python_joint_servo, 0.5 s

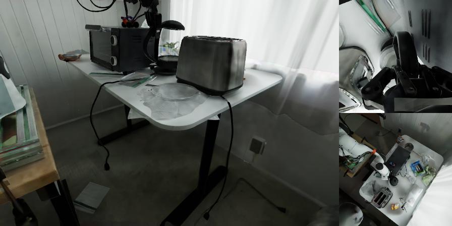R joints -7 6 11 -129 2 150 15, 594 47 181, 23 6 -97, 20 97 10, 37. Camera 115 -648 236, 56 67 -49, 78 -63 2
arm.servo_j([-0.122, 0.105, 0.188, -2.247, 0.042, 2.615, 0.259])
arm.gripper.move(0.037)

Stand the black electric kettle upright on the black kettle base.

arm.servo_j([-0.121, 0.139, 0.187, -2.229, 0.039, 2.616, 0.262])
arm.gripper.move(0.000)
